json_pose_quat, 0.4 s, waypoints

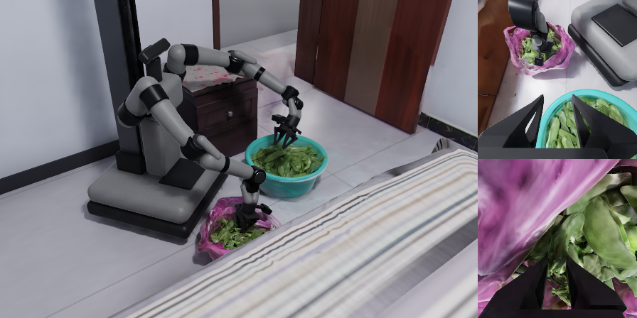R 399 -144 93, -18 -22 -96, 73 -69 2, 29. L 465 153 336, -27 -62 -73, -87 49 -10, 48. Camera 827 -1398 1346, -27 78 -56, 94 33 0
{"right": {"position": [0.399, -0.144, 0.093], "rotation": [0.067, 0.909, 0.391, -0.125], "gripper": 0.029}, "left": {"position": [0.465, 0.153, 0.336], "rotation": [0.288, 0.453, -0.814, 0.223], "gripper": 0.048}}

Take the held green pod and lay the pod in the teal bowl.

{"right": {"position": [0.395, -0.146, 0.142], "rotation": [0.058, 0.911, 0.390, -0.123], "gripper": 0.026}, "left": {"rotation": [0.287, 0.453, -0.814, 0.224], "gripper": 0.047}}
